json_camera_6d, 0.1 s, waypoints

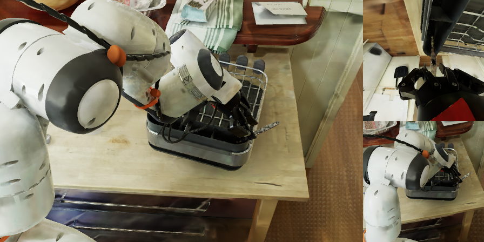R 191 22 1081, 60 62 51, 19 -73 66, 47. Camera 1050, 0 -62 -78
{"arm": {"position": [0.191, 0.022, 1.081], "rotation": [-0.778, 0.300, 0.552, 0.186, -0.729, 0.658], "gripper": 0.047}}

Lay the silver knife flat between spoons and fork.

{"arm": {"position": [0.201, 0.027, 1.086], "rotation": [-0.772, 0.288, 0.567, 0.202, -0.734, 0.648], "gripper": 0.047}}
